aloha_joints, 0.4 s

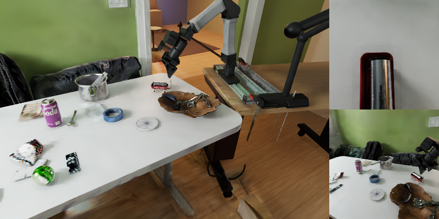R joints 10 98 64 -27 14 22, 371 42 115, 50 -16 -85, -27 -96 2, 73. Camera 566 1168 566, -12 -85 -52, -99 14 0
[0.181, 1.711, 1.109, -0.473, 0.249, 0.387, 0.99]

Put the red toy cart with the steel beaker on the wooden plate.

[0.137, 1.909, 1.205, -0.333, 0.208, 0.337, 1.00]
